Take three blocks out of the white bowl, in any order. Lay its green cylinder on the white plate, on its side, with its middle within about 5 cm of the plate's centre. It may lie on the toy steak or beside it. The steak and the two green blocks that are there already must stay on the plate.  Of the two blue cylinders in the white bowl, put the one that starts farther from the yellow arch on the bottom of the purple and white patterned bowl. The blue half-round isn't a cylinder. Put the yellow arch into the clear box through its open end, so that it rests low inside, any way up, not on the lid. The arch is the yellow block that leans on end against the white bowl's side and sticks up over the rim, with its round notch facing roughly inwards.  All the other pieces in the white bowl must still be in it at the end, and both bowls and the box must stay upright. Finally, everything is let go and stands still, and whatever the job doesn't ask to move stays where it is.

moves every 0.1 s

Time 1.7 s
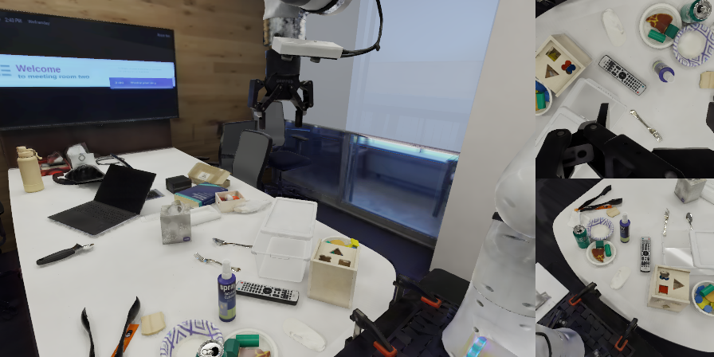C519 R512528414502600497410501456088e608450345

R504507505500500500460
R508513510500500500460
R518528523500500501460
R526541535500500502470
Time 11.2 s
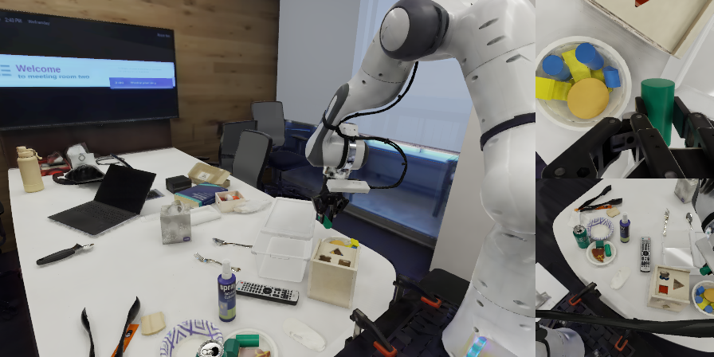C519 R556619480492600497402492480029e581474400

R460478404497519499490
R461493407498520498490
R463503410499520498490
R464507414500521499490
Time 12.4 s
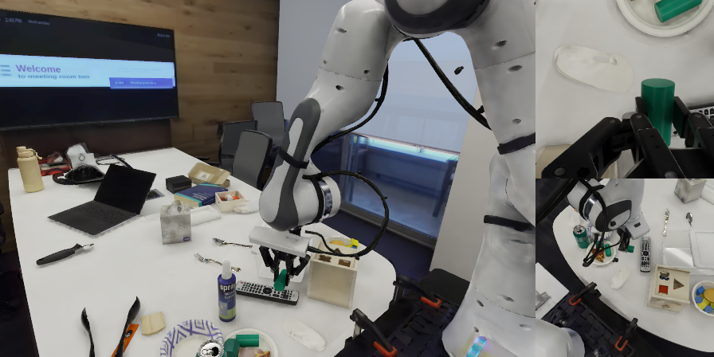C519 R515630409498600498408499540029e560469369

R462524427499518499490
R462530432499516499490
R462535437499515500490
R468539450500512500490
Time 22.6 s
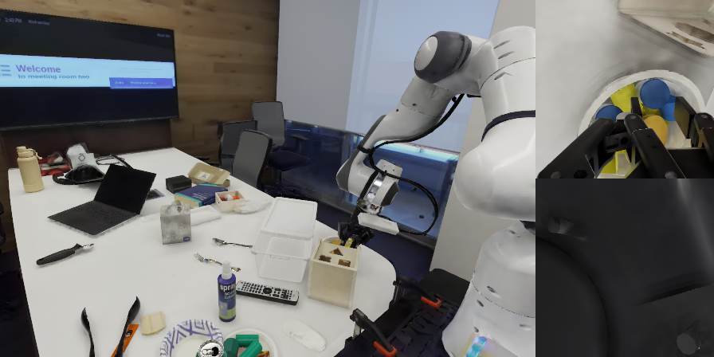C519 R578646481471596503405471491037e610489420

R496510502
R496509502
R496510503
R496510503
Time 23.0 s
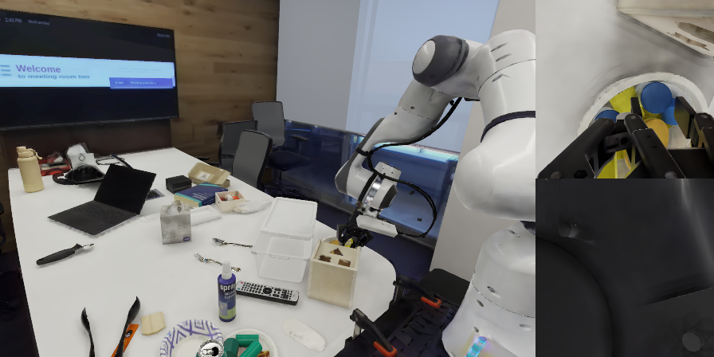C519 R577648481471596503405471491037e610491421

R497509503
R497510502
R497511502
R497510502
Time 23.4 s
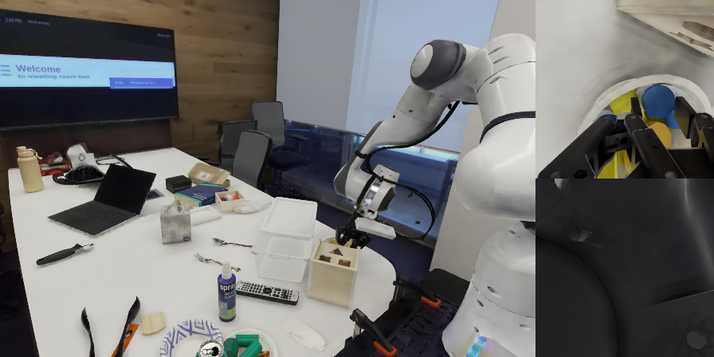C519 R576651481471596503405471492037e610493422

R497510502
R497509502
R497509502
R496509502
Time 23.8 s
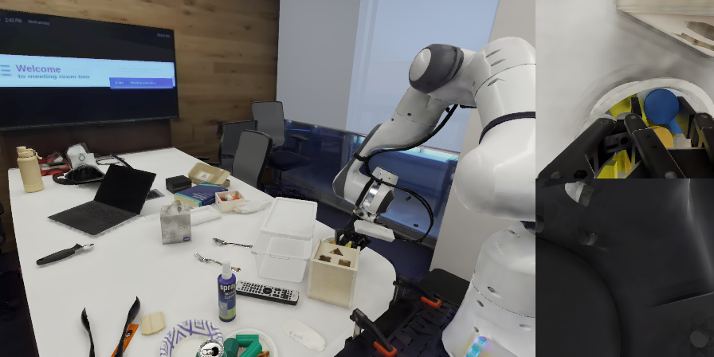C519 R576653481471596503405471492037e610495423

R497507502
R498505502
R499503502
R499502502
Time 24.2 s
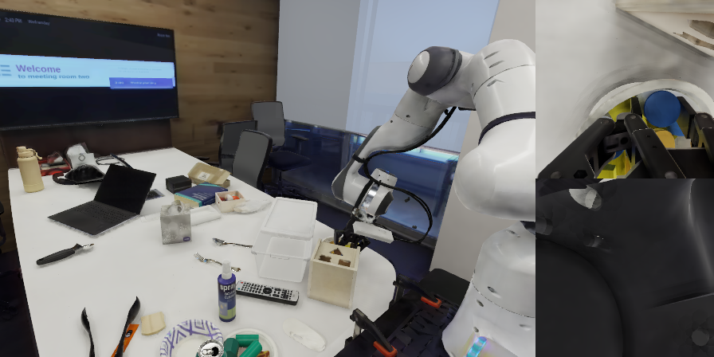C519 R575654482471595503405471492037e610496423

R499502501
hold
hold
hold
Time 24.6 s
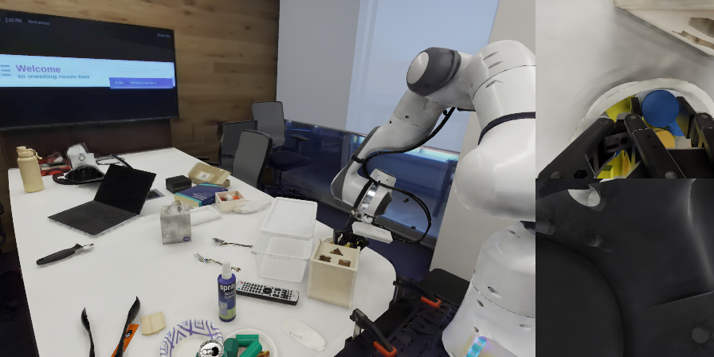C519 R574654482471596504405471491037e609497424

R502500500
R502500500
R502500500
hold
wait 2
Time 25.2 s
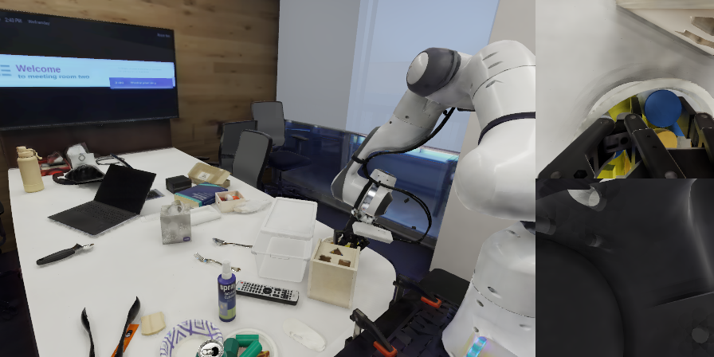C519 R575655482471596504405471491037e609497424

hold
hold
R500499499500500501463
R500499500500500501463
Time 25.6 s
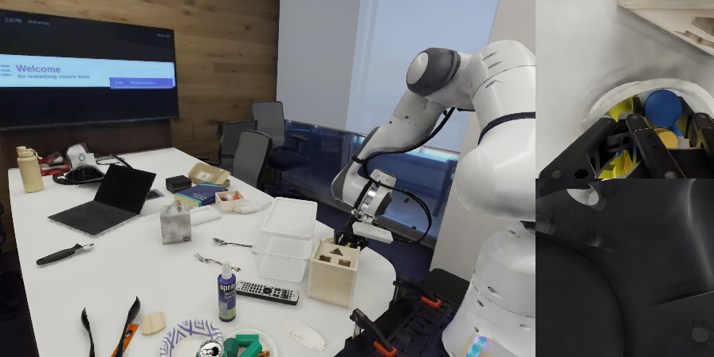C519 R575655482471596504405471491031e609497424

R500499500500500501466
R500499499500500501472
R500499499500500501472
R500499499500500501472
R501493498
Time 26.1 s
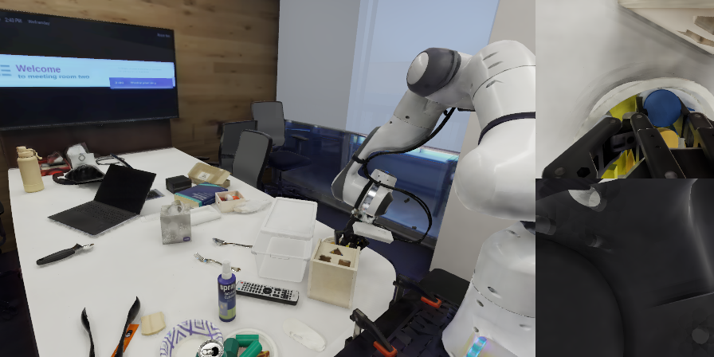C519 R575654482471596504405471491028e610497424

R501486497
R502479495
R503472493
R501458490
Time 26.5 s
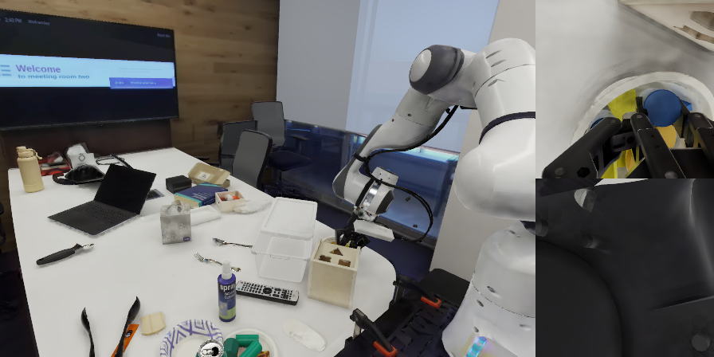C519 R576652483471595505405471491028e610494422

R498447488499498499490
R493428484498497498490
R490413481497496497490
R488402477496496496490
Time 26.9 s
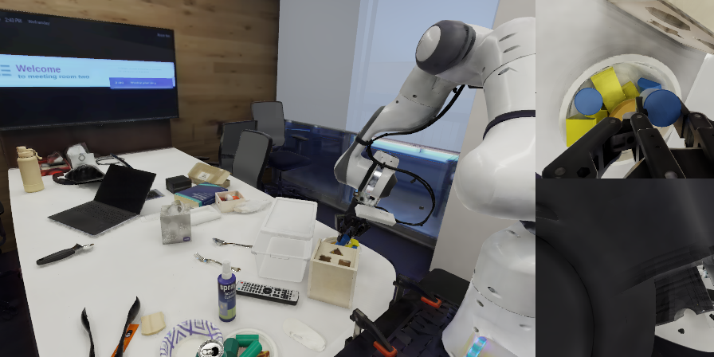C519 R574635483471596504405472487028e608482414

R486397473495495495490
R480400464495495494490
R474405457495495494490
R463420447495494494490
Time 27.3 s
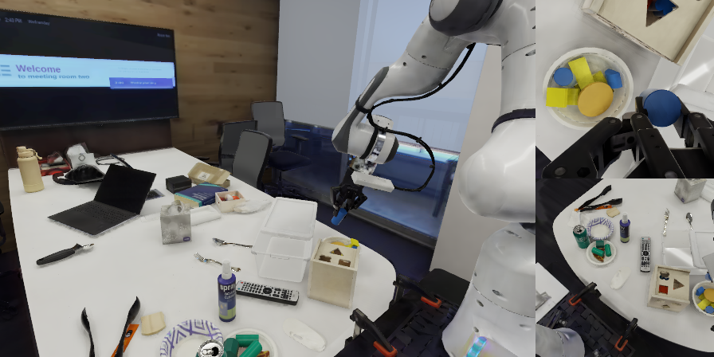C519 R566608478475597499405475480028e602465396

R455432441495494493490
R447451435495493493490
R442465432496493492490
R439479431496492493490
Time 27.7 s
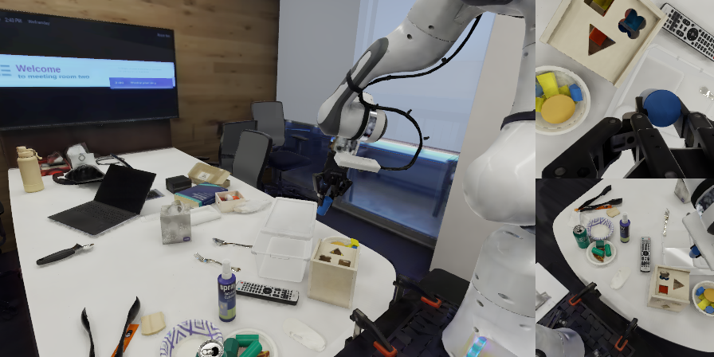C519 R548594462481598494406480471028e598457381

R438487431496492492490
R438492433495492492490
R439493435495492492490
R438493437495492492490
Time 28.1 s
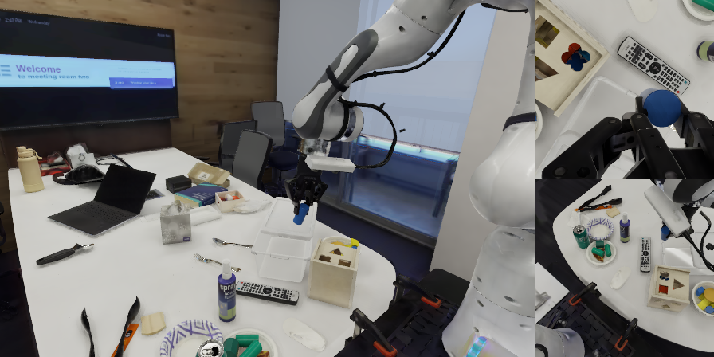C519 R528593442489599489409486461028e593456376

R437492440495492492490
R435493442495492492490
R433495444495491492490
R431498445495491492490
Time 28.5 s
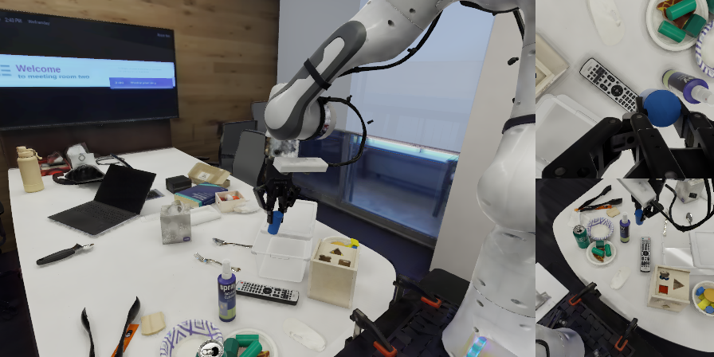C519 R508591423497599485413490451028e587457374

R430500446495492492490
R429503446495492491490
R429506446495492491490
R430517448495493491490
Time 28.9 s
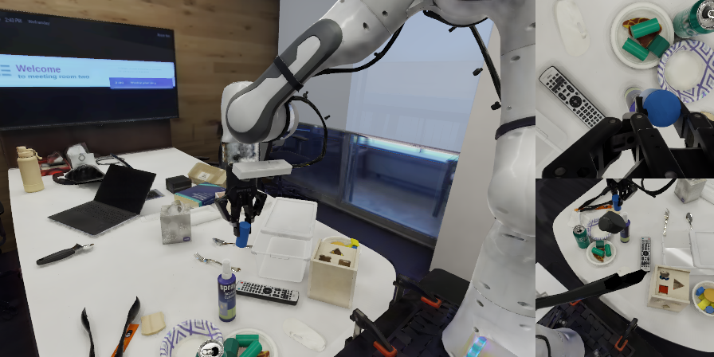C519 R488591406506598483419494442028e577462377

R431527449495493492490
R438546456495493492490
R445561461495494492490
R457576471495495492490
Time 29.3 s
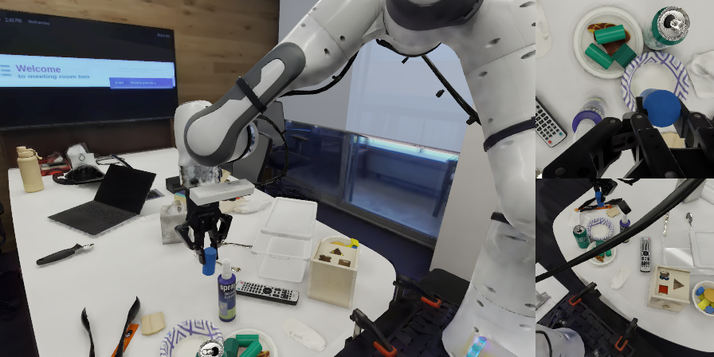C519 R471603392512597480424496435028e562474382

R467586480496495492490
R476590489497496492490
R481591494498496493490
R483581496499497495490
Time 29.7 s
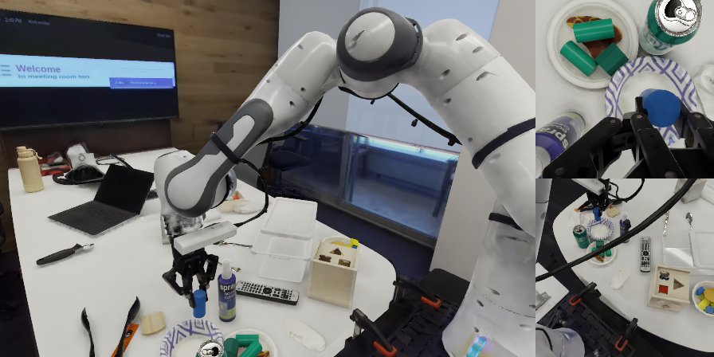C519 R467629387521595477428499430028e548492387

R483572497499497497490
R484553499
R485538500
R487520501
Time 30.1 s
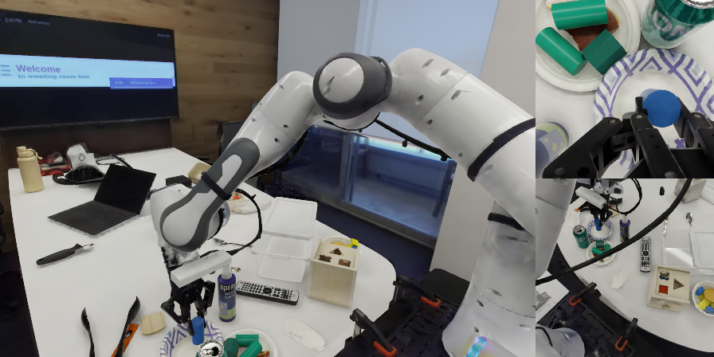C519 R465646386523594476429499430028e542506389

R489508501
R491502501
R493499501
R495500500
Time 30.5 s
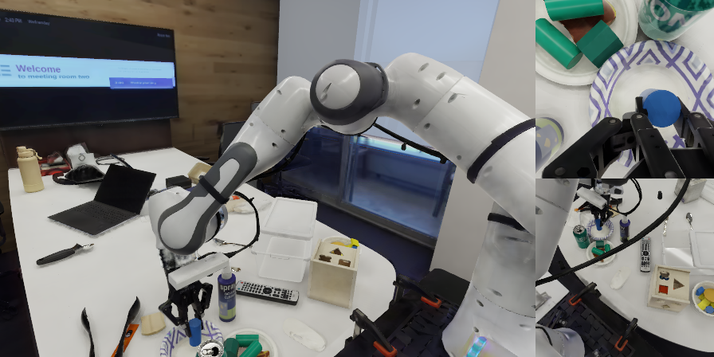C519 R463647386522594476429499430028e541508389

R497500499
R499501498
hold
hold
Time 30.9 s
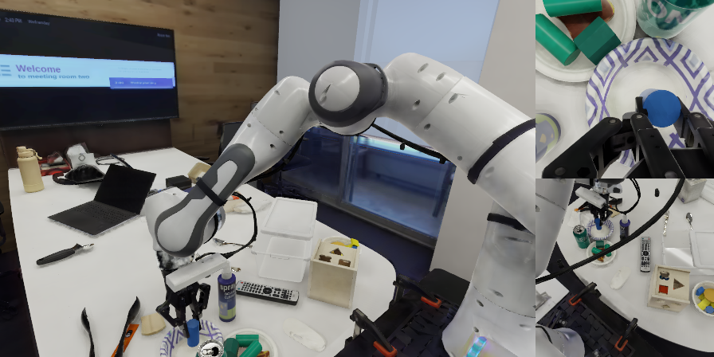C519 R462647386523595478430500428028e540508387

hold
hold
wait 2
R500498499
R500498499
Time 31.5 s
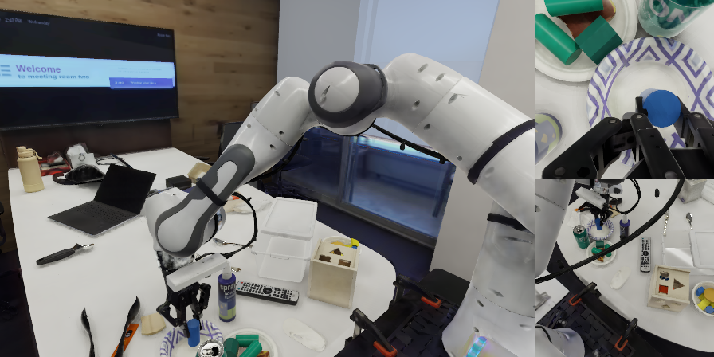C519 R463647387523595478430500429028e540509387

R500499499
hold
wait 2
R500506499
R499512499
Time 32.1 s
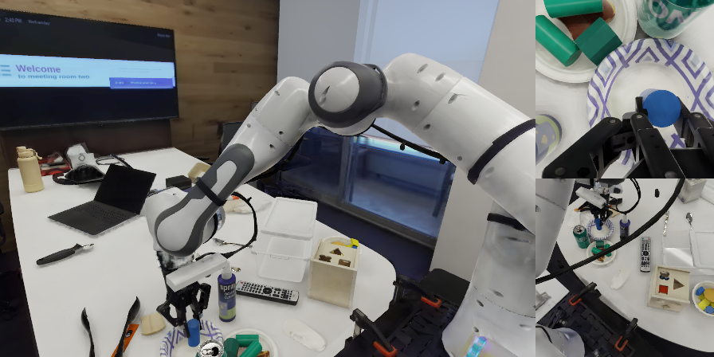C519 R463648386523595477430500429028e540509388

R498517499
R497520500
R496519501
R495516501
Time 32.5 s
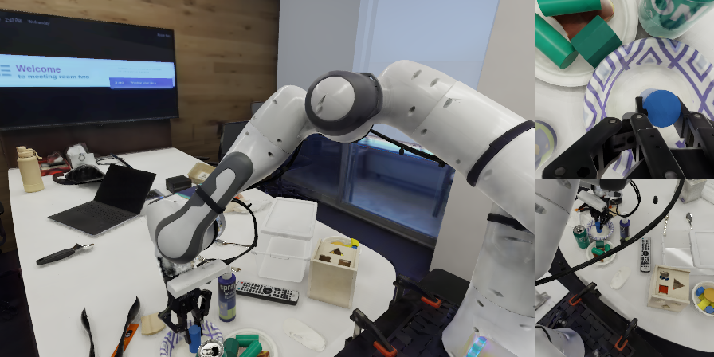C519 R463652386524594476430500429028e539513388

R495514502
R495513502
R495509502
R495507502
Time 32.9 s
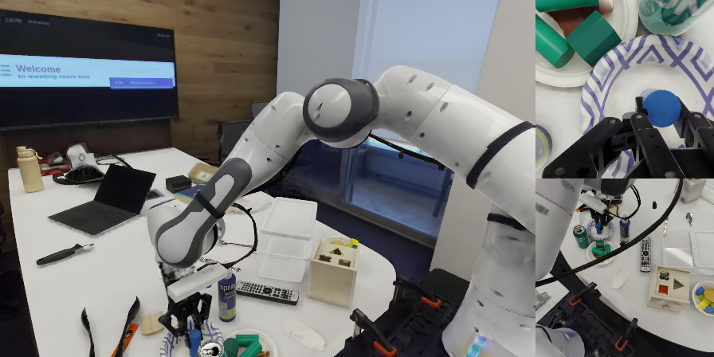C519 R463655386524594475429499429028e538515388

R495504502
R495503502
R496503502
R496503502
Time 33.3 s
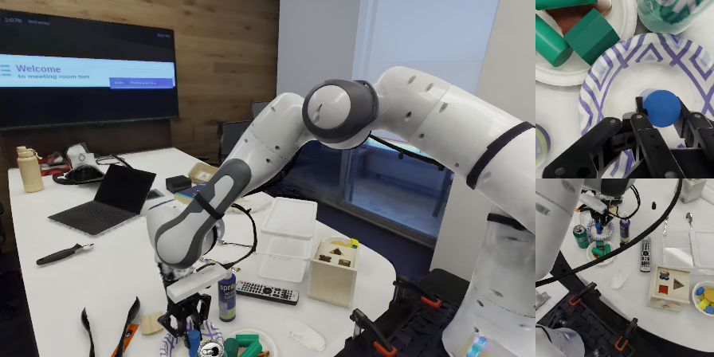C519 R463655386524594475429499429028e538516388

R497503502
R497503502
R498502502
R499501502
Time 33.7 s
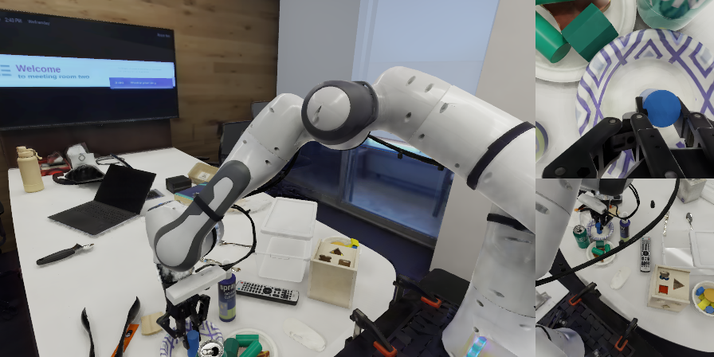C519 R462656386523594477430500429028e538516387

hold
hold
hold
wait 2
R501500500500500499517
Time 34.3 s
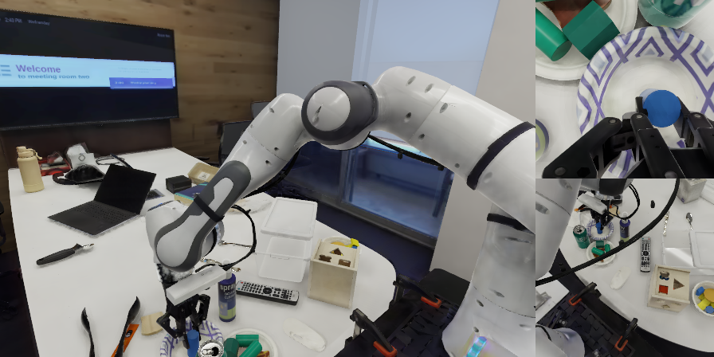C519 R462656386523595477430500429028e538516387

R501500500500500499517
R501500500500501499517
R501499499500501499510
R500491500
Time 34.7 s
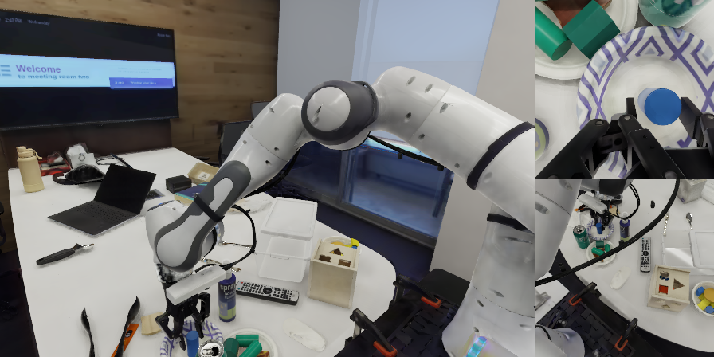C519 R462656386523595477430500429045e538516387

R499482501
R499465501
R502448500
R504433498
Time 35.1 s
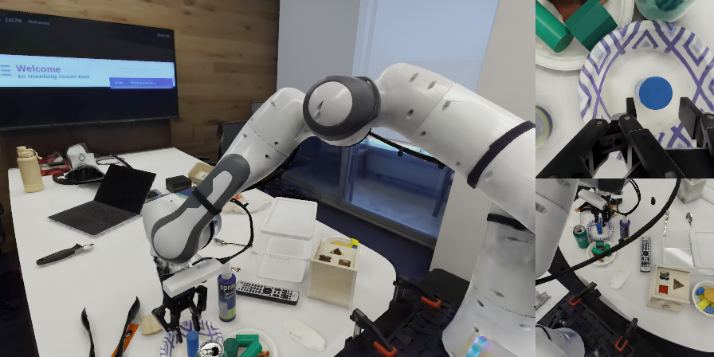C519 R459650388522595478430500429045e538512387

R508424496
R512422494
R516422493498501498500
R524426497498501498500
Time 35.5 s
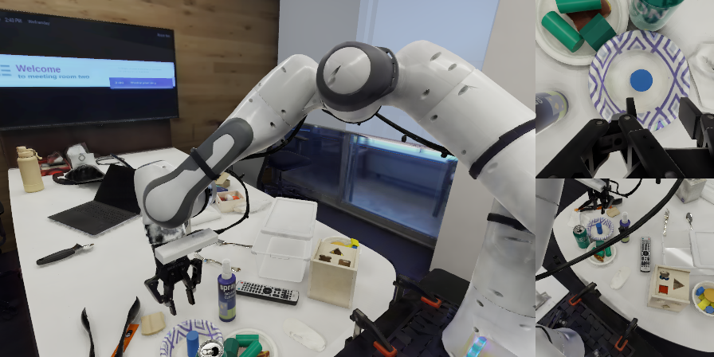C519 R457630389522595479430500428045e543500386

R532429503498502498500
R550438517498504499500
R565446529498505501500
R579458539498506502500
